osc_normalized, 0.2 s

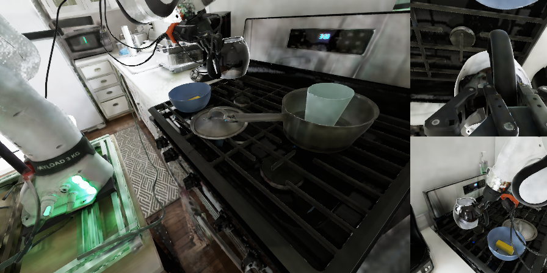R 562 101 194, 49 7 -87, -13 99 0, 25. Camera 157 -472 356, 36 70 -62, 83 -55 -13

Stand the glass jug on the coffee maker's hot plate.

[-0.050, 0.171, -0.006, 0.002, 0.000, 0.068, 0.99]
